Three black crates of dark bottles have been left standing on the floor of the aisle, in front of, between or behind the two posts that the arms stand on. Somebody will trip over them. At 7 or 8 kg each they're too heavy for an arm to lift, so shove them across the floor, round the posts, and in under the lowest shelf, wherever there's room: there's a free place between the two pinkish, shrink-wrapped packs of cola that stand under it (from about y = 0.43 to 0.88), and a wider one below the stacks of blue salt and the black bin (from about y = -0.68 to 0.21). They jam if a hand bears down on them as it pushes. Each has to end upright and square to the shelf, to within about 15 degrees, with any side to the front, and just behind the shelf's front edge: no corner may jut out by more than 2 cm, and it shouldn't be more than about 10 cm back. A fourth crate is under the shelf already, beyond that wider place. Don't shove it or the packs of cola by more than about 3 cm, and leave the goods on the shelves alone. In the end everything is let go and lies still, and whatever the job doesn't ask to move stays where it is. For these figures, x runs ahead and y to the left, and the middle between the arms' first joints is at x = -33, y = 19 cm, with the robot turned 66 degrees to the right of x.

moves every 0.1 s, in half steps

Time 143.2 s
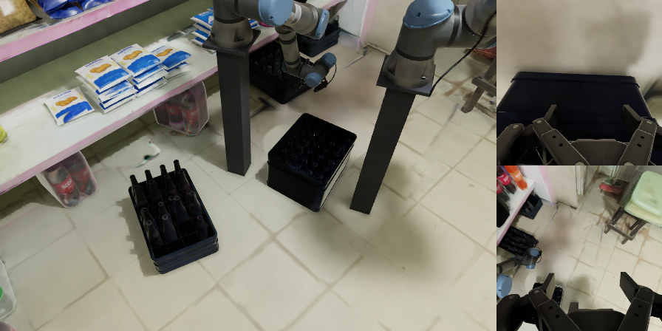C549 R671591593517590540593499463088 L564850703462584539428500431088

L493488519
L493486519500498500500
L493488519
L493488519
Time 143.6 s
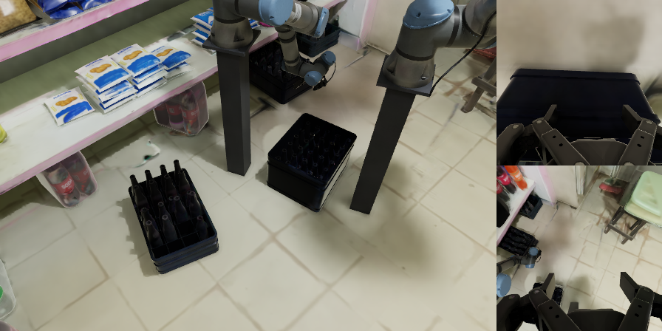C549 R671591593517590540593499463088 L564849704462584538428499431088

L490486523
L487486528502496500500
L500500500500500500500
L500500500
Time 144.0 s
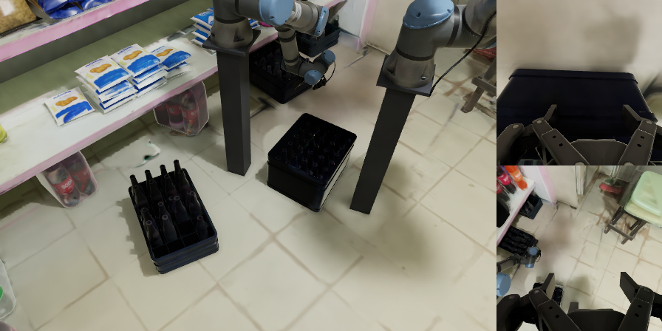C549 R671591593517590540593499463088 L563849704462584537428498430088

L505500491
L506498499
L497496504502498500500
L495494509
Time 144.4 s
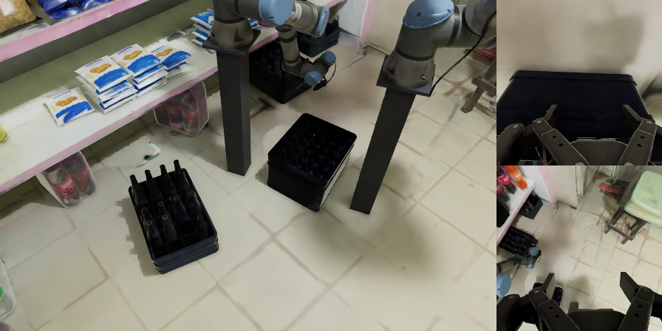C549 R671591593517590540593499463088 L563849704461584538428499430088

L492490515
L491490517500498498500
L491488519
L490486523
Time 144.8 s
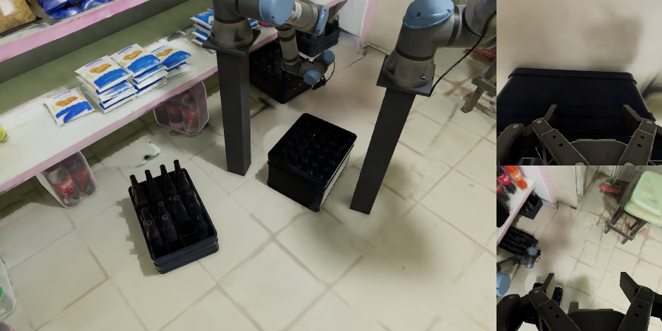C549 R671591593517590540593499463088 L562848704462585537429499430088

L485482528
L483480532
L500500500500500500500
L500500500
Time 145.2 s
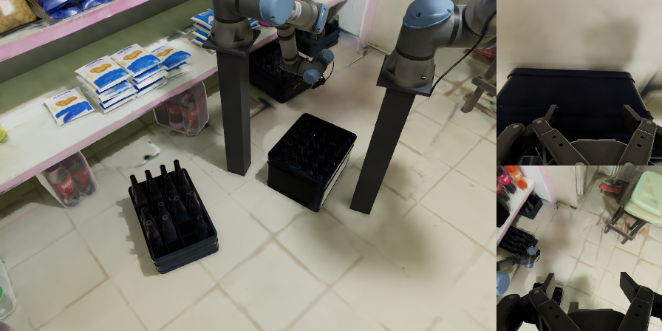C549 R671591593517590540593499463088 L562848705462585537428498430088

L512508488
L507504491
L503504492
hold
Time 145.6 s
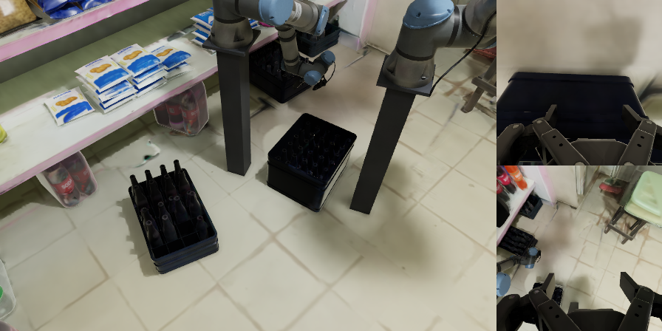C549 R671591593517590540593499463088 L563849703462585537429499430088

L497496506502500500500
L494492513504498501500
L491490517
L489490517
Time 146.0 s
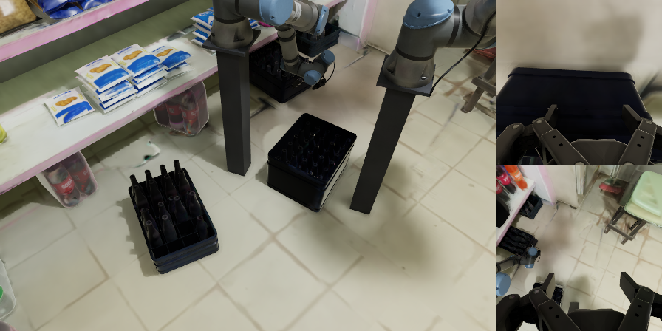C549 R671591593517590540593499463088 L561848705461584538429499429088

L489490517
L491488519500498498500
L488484522
L485482528
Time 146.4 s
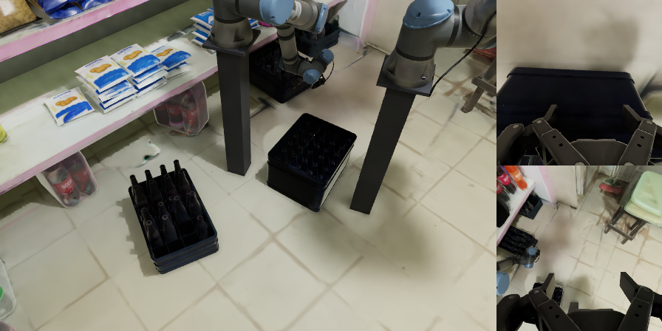C549 R671591593517590540593499463088 L561848705462585537429499430088

L485484528
L500500500500500500500
L500500500
L508502487
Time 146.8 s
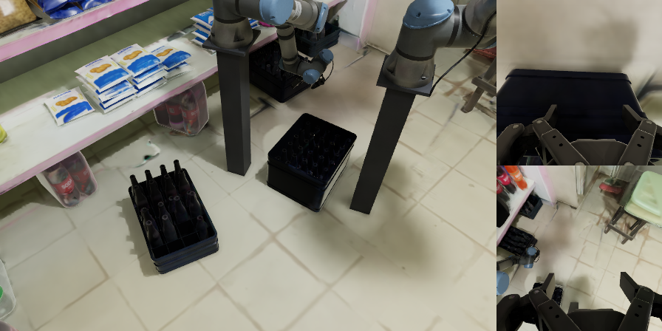C549 R671591593517590540593499463088 L561848704462585537429499429088

L507500495
hold
L497496506502500500500
L494492511504500501500
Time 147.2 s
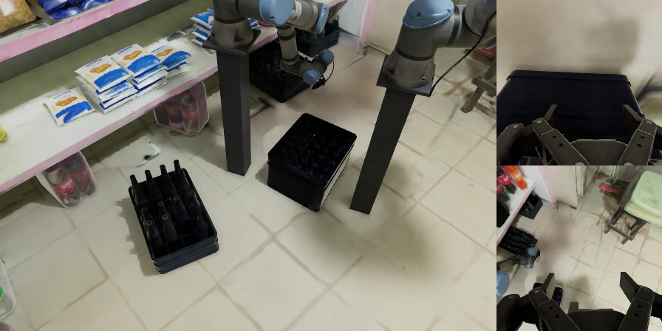C549 R671591593517590540593499463088 L561847704462584537429499429088

L491490517
L491490517
L491490517500498500500
L491488519
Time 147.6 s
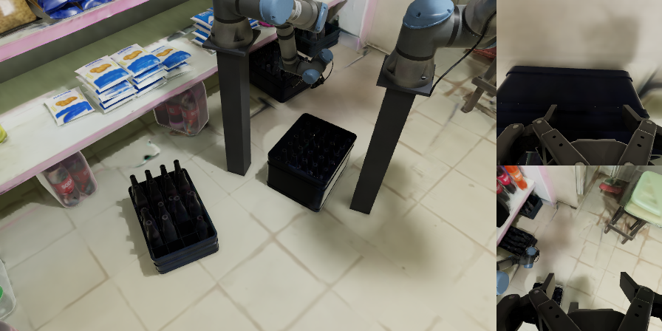C549 R671591593517590540593499463088 L560847705462584538429499430088

L488484522
L485482528502496500500
L500500500500500500500
L500500500
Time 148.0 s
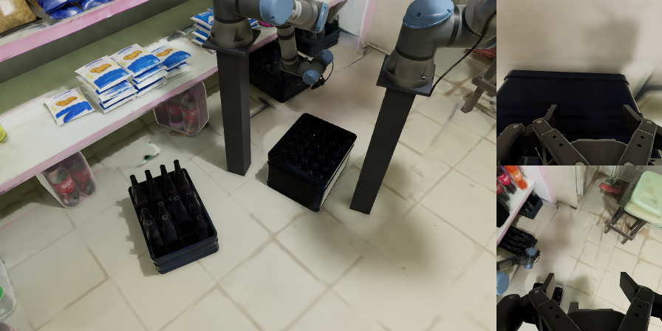C549 R671591593517590540593499463088 L560847704462585537429498430088

L501498504
L505500497
hold
L495498505
L494494511504500501500
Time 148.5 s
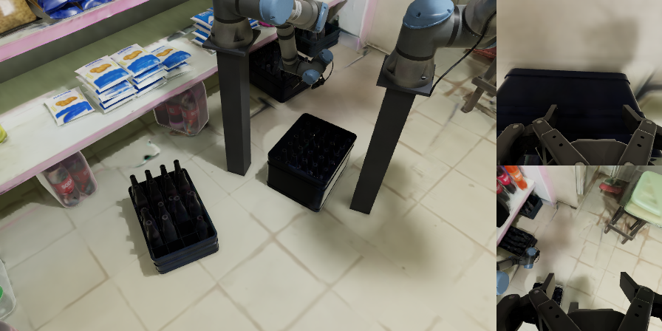C549 R671591593517590540593499463088 L560847704462584537429499429088

L491490517
L491488517
L487488516
L484486522500496500500
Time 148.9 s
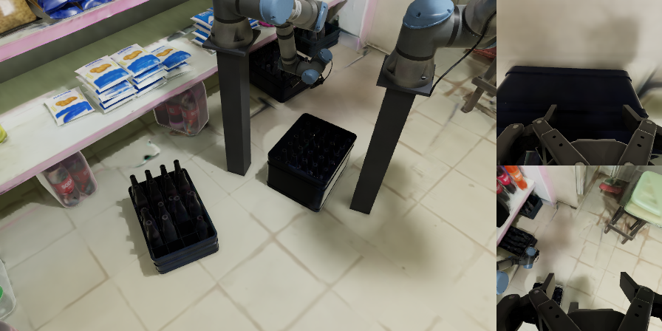C549 R671591593517590540593499463088 L559847705462584538428499430088

L482484526
L500500500500500500500
L500500500
L508500499
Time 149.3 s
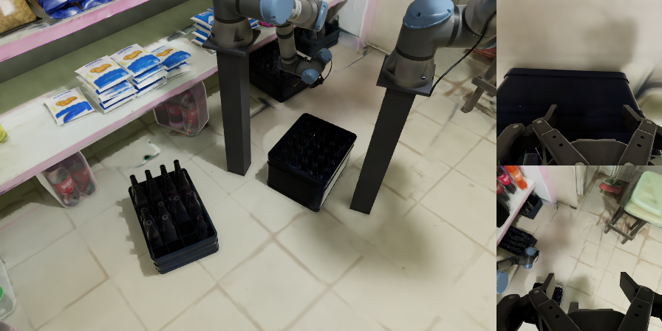C549 R671591593517590540593499463088 L559847705462584538429499430088

L506498503
hold
hold
L508508503
L513518508502500500500
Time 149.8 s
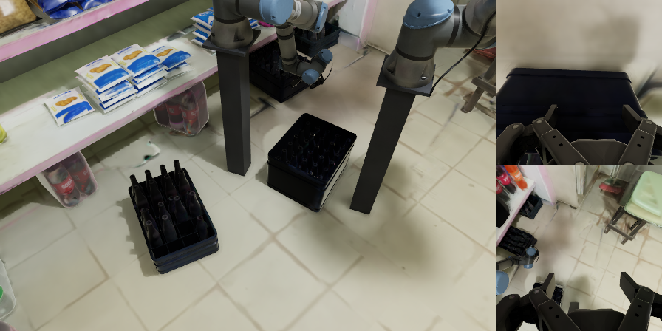C549 R671591593517590540593499463088 L560847706462584538428499430088

L517528511
L505516509
L496502512500498500500
L488492512
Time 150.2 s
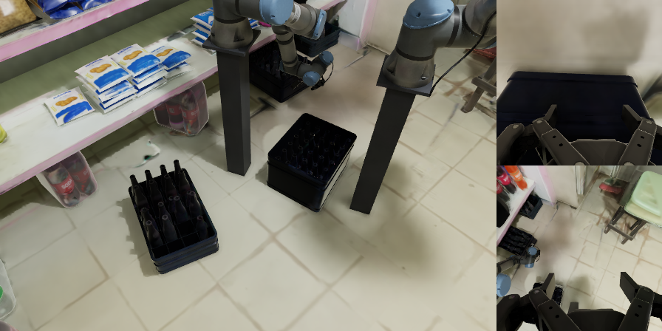C549 R671591593517590540593499463088 L561850707461584539429499430088

L491488519
L491488517500498498500
L489486521
L484484526502494500500
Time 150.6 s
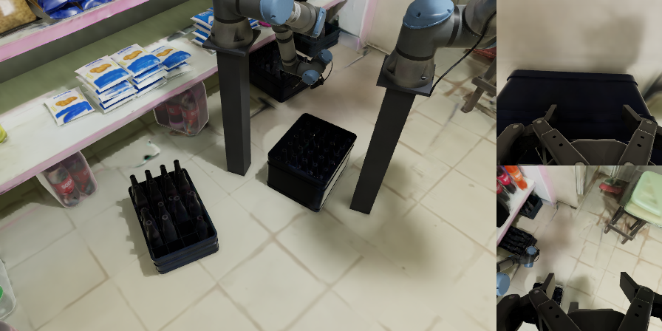C549 R671591593517590540593499463088 L560850707462585538429499430088

L500500500500500500500
L500500500
L511504494
L505504497
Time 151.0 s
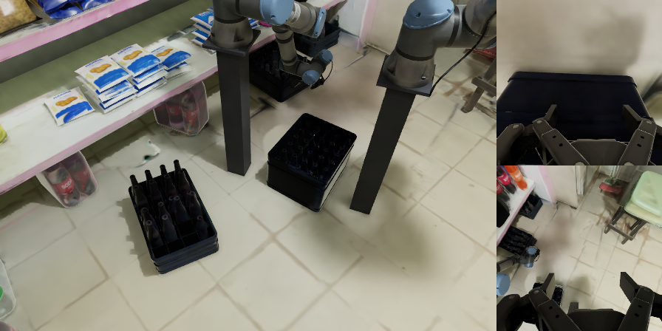C549 R671591593517590540593499463088 L561850707462585537429499430088

L500500500502498500500
L493496509504498501500
L488492514
L489490517
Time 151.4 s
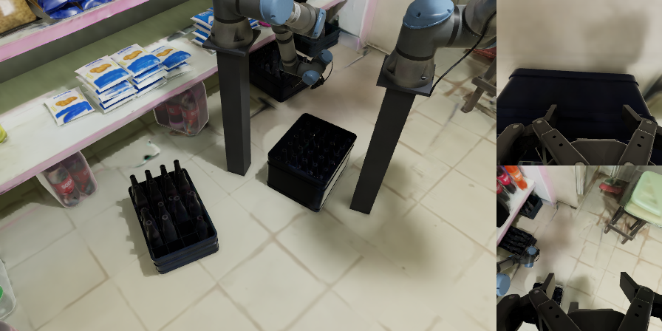C549 R671591593517590540593499463088 L560849708462584539429500429088

L488492514500498502500
L487488518
L500500500500500500500
L500500500
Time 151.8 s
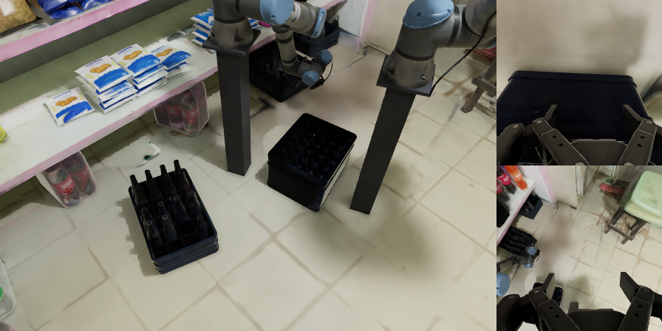C549 R671591593517590540593499463088 L560849708462584538429500430088

L496502497
L498504490
hold
L495498503
L492494511
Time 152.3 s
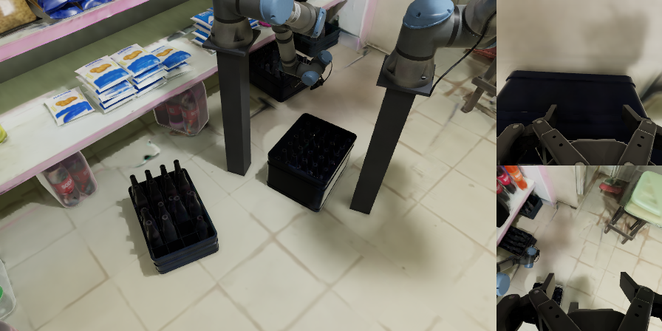C549 R671591593517590540593499463088 L559850707462584538429500430088

L490490515
L491488519500498502500
L489486521
L500500500500500500500
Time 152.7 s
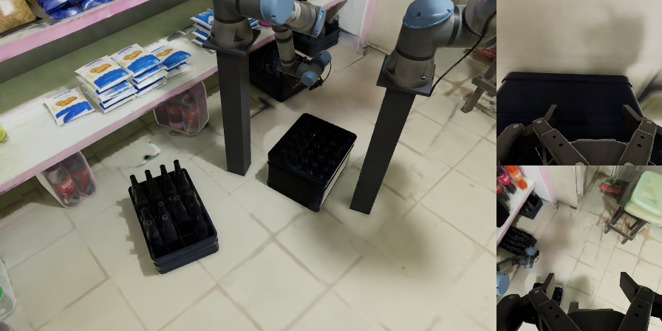C549 R671591593517590540593499463088 L559850706462585537428499430088

L500500500
hold
L497504491
hold
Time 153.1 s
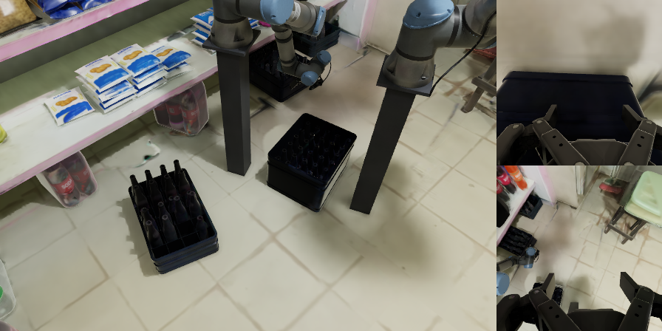C549 R671591593517590540593499463088 L559850706462585538429499430088

hold
L497496506
L492494511502498502500
L490490515
L491488519
L500500500500500500500
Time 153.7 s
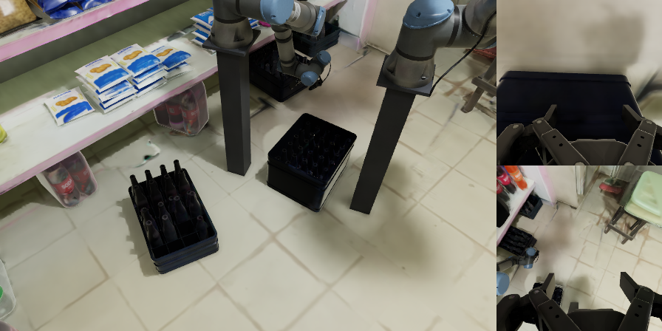C549 R671591593517590540593499463088 L557850706461584537429498430088

L500500500
L507504491
L509502497
L503504492
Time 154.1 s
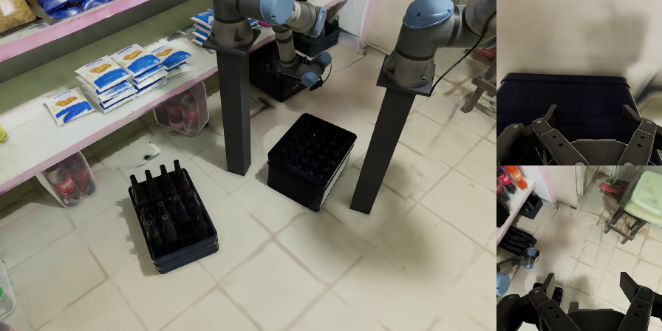C549 R671591593517590540593499463088 L558850705461584538429499430088

L509502507
L518504513502500500500
L520504515
L506500511
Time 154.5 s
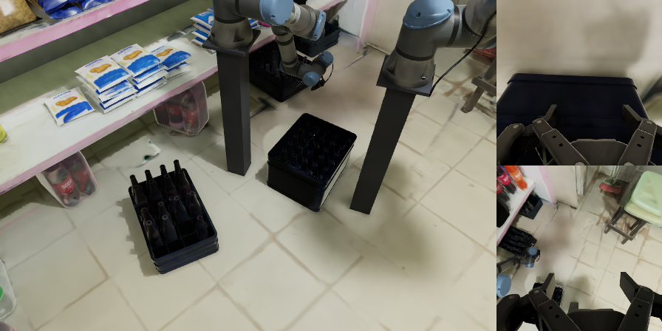C549 R671591593517590540593499463088 L561851707461584539429499430088

L494494511
L490492513500498500500
L491488517
L491488517
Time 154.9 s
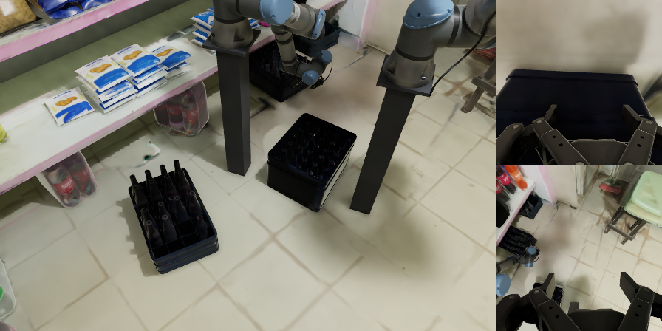C549 R671591593517590540593499463088 L560850708461584538429499430088

L489488519
L486486524502496500500
L484484528
L484484528
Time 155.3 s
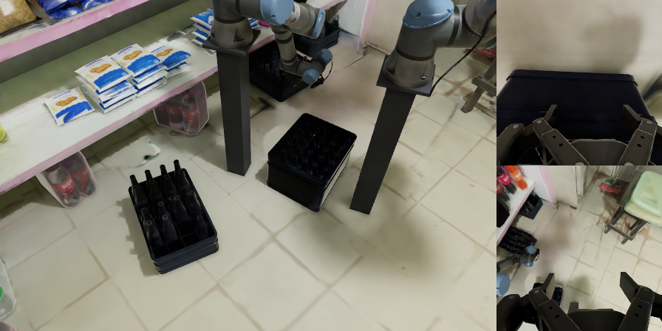C549 R671591593517590540593499463088 L560850708461584537429499429088

L500500500500500500500
L500500500
L499502496
L500506484
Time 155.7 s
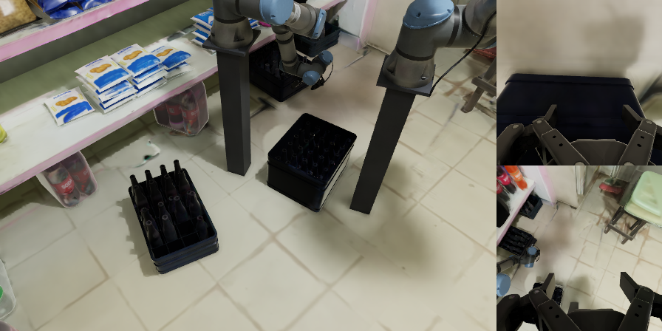C549 R671591593517590540593499463088 L560850706461584537429499429088

hold
L495498505
L492494511502502500500
L490490515
L491488517502500500500
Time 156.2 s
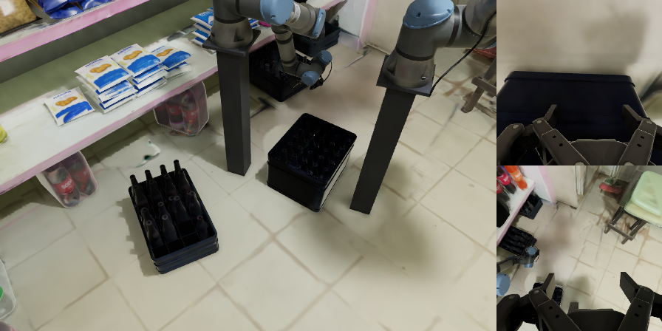C549 R671591593517590540593499463088 L559850708461584538429499430088

L491488519
L491488519
L486486522500496500500
L500500500500500500500
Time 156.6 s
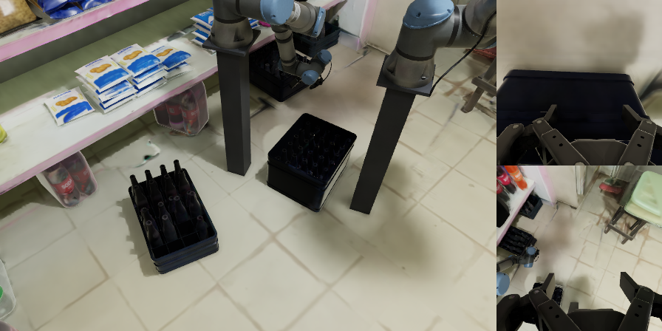C549 R671591593517590540593499463088 L558849708461584537429499429088

L500500500
L505500497
L502496502
hold
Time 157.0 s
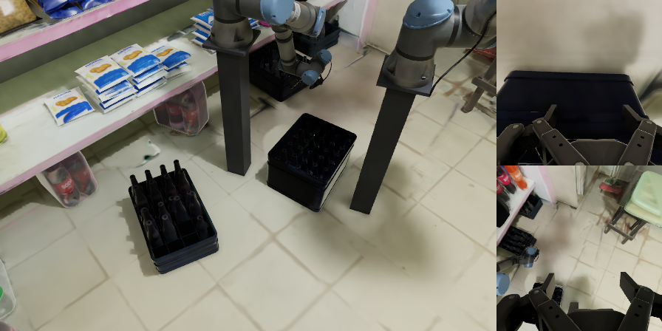C549 R671591593517590540593499463088 L559849708461584538429499430088

L495498503502498500500
L494492511
L490490515
L490490515502498498500
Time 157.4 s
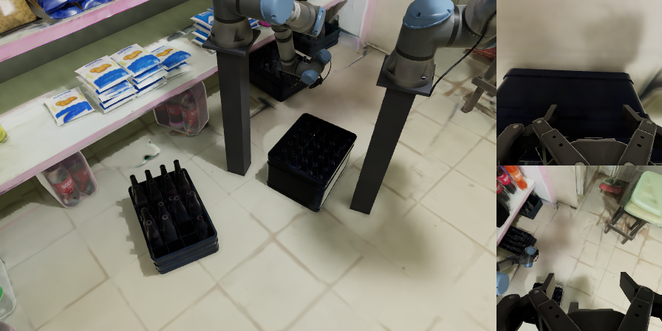C549 R671591593517590540593499463088 L558849708461584538429499430088

L487488520
L484484524
L481482529502496500500
L476480535
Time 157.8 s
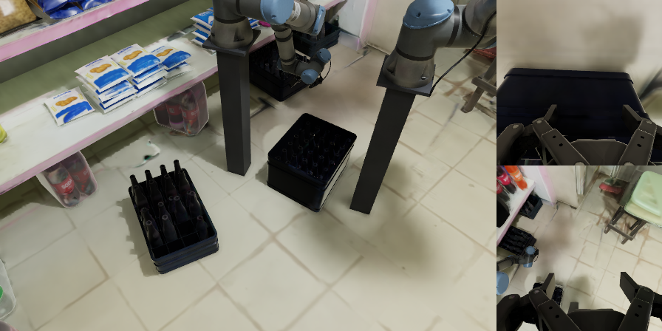C549 R671591593517590540593499463088 L558849707461584538429499429088

L500500500500500500500
L500500500
L512506474
L514504486
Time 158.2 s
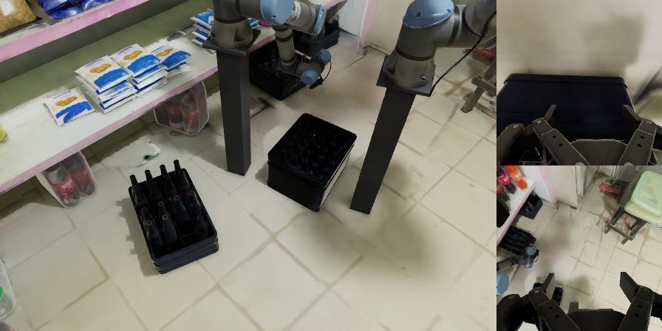C549 R671591593517590540593499463088 L558849707462584538429499429088

hold
L497496508
L494492513
L489490517
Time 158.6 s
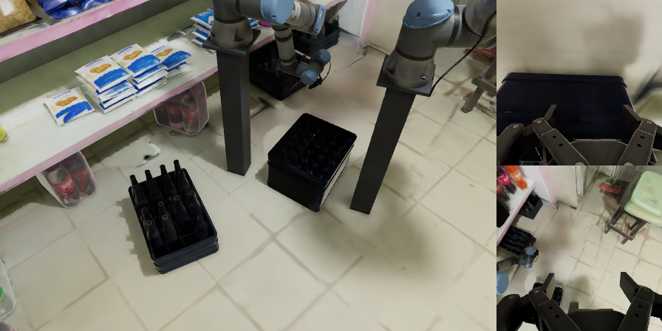C549 R671591593517590540593499463088 L557848707461584538429499429088

L491488517502500500500
L491488517
L491488519502498500500
L491488519
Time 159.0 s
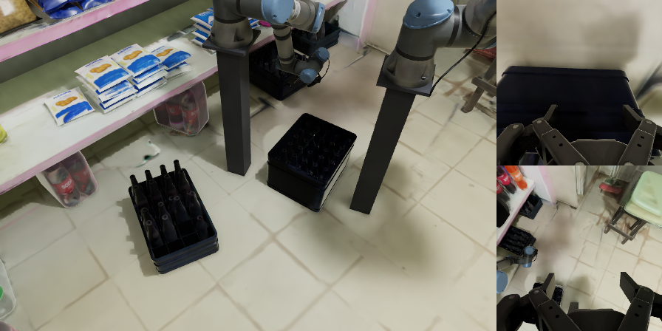C549 R671591593517590540593499463088 L556847709461584538429500429088

L489488519
L489488519
L486486522502496502500
L500500500500500500500
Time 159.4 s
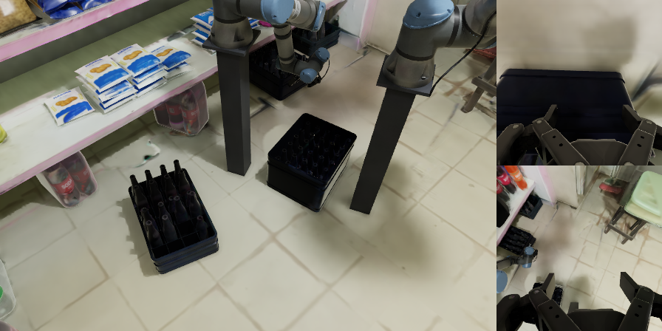C549 R671591593517590540593499463088 L556847709461584537430499429088

L500500500
L508508477
L509506491
L503506492
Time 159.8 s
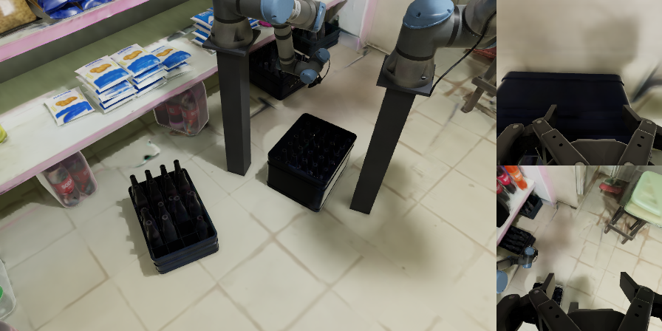C549 R671591593517590540593499463088 L556847707462584538429499429088

L506510503
L513518508
L518524513502498502500
L513518508
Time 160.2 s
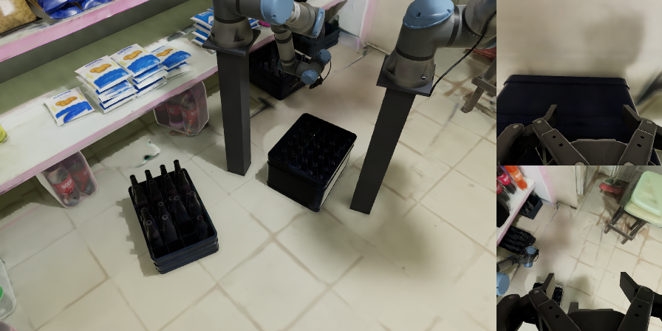C549 R671591593517590540593499463088 L559850709461584538430499429088

L503506509
L493496509
L490492515
L491488519500498498500
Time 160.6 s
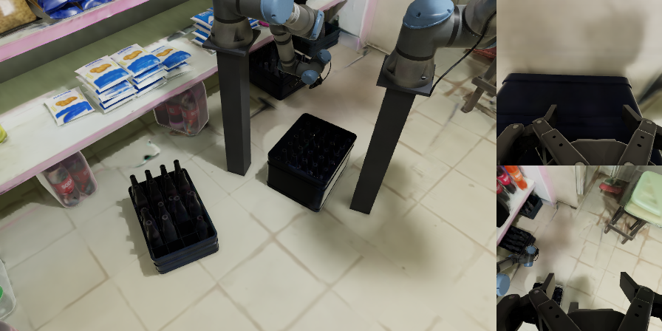C549 R671591593517590540593499463088 L558850710460584538430499429088

L491488517
L491488517
L491488517500498500500
L489488519
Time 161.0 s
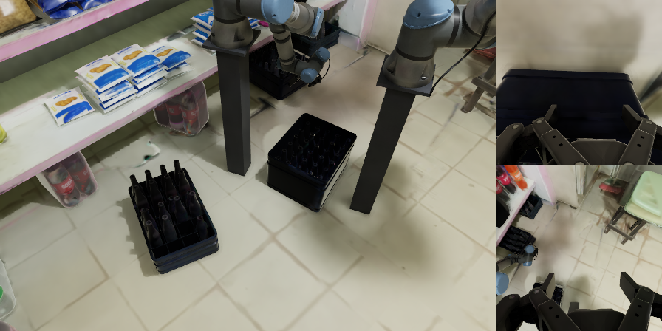C549 R671591593517590540593499463088 L557849711461584537430499428088

L489488519
L486486524
L500500500500500500500
L500500500
